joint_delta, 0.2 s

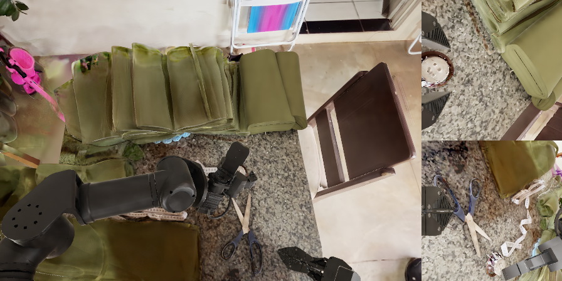R joints 79 -36 -49 -139 -26 7 53, 213 -293 103, 38 64 -67, 86 -51 -1, 0. L joints -80 6 -97 -82 116 31 50, 468 -202 73, 43 -34 -84, -61 -79 0, 66. Camera 253 -93 868, 37 -2 -93, -6 -100 0

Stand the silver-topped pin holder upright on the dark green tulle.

L502500499501499500499501
